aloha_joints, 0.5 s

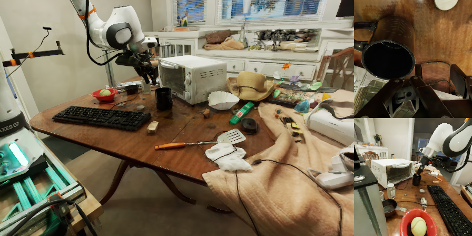R joints 5 14 1 -137 5 172 -6, 585 54 128, 33 5 -94, -12 99 1, 45. Camera 2 -665 378, 65 61 -45, 67 -74 -4
[0.082, 0.245, 0.019, -2.394, 0.092, 3.006, -0.107, 0.51]

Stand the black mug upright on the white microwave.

[0.016, 0.349, 0.034, -2.360, 0.108, 3.081, -0.157, 0.51]
